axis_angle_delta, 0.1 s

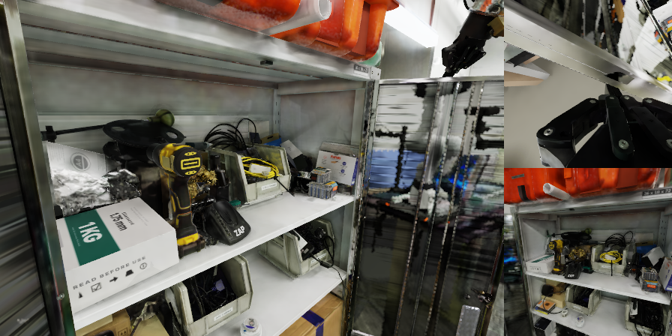R 578 -428 713, 49 -17 -85, 30 95 -2, 2. Camera 167 442 603, 86 -46 -21, -47 -88 1

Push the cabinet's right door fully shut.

position: -5.0 3.6 -1.1; rotation: 0.34 0.84 0.42 7.8; gripper: 0.2
